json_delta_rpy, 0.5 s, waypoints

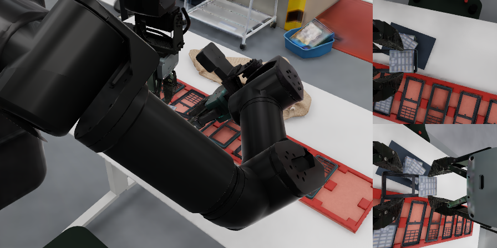R 404 -34 62, -18 68 -71, 97 26 0, 54. L 389 29 81, 0 0 -100, 97 25 0, 46. Camera -182 -559 763, 55 49 -67, 67 -75 0

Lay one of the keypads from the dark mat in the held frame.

{"right": {"position": {"x": -0.1, "y": 0.0, "z": 0.0}, "rotation": {"roll": 0.0, "pitch": -0.1, "yaw": -0.1}, "grip": 0.42}, "left": {"position": {"x": -0.7, "y": -1.2, "z": -11.2}, "rotation": {"roll": -0.3, "pitch": 0.3, "yaw": 0.0}, "grip": 0.44}}
